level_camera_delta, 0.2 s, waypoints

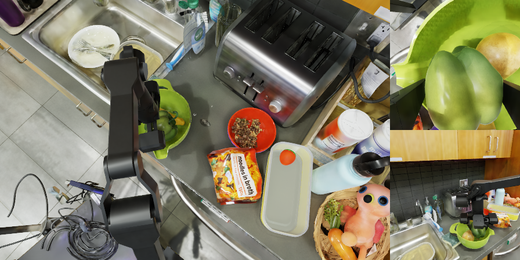R -117 639 248, 12 99 -4, -16 6 99, 75. Camera 742, -2 94 35, 100 2 0

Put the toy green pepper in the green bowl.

R500500500500501500490
